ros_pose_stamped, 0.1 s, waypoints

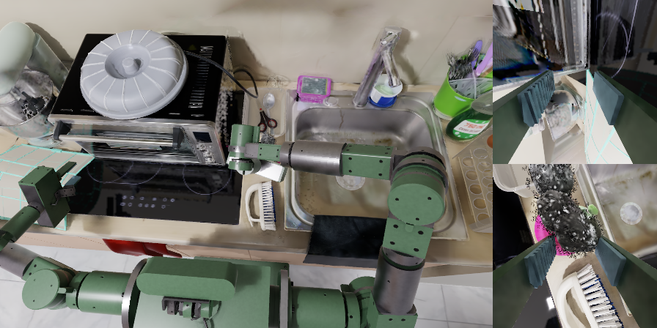R 391 -113 86, 42 -19 -89, -33 -94 4, 49. L 313 463 138, 86 -1 -52, -51 8 -86, 46. Camera 29 -117 891, 41 7 -91, 7 -100 -5
right_pose: {position: {x: 0.3913, y: -0.1126, z: 0.0864}, orientation: {x: 0.959, y: -0.156, z: 0.229, w: 0.061}}
right_gripper: {position: 0.0489}
left_pose: {position: {x: 0.3130, y: 0.4629, z: 0.1377}, orientation: {x: -0.588, y: 0.641, z: -0.339, w: 0.357}}
left_gripper: {position: 0.0463}

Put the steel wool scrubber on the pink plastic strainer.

right_pose: {position: {x: 0.3916, y: -0.1125, z: 0.0751}, orientation: {x: 0.960, y: -0.154, z: 0.229, w: 0.057}}
right_gripper: {position: 0.0202}
left_pose: {position: {x: 0.3130, y: 0.4629, z: 0.1378}, orientation: {x: -0.589, y: 0.642, z: -0.338, w: 0.356}}
